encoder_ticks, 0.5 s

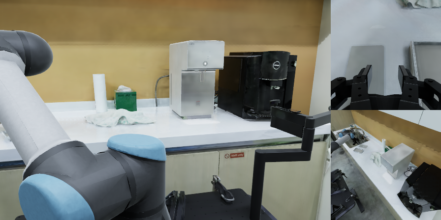R joints -143 -33 41 -90 -138 101, 681 461 95, 38 -64 -67, -87 -50 -1, 39. Camera -484 56 326, 95 -23 -22, -23 -97 0
426,1672,2513,1024,483,3197,39

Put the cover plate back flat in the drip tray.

434,1744,2446,1029,484,3208,39
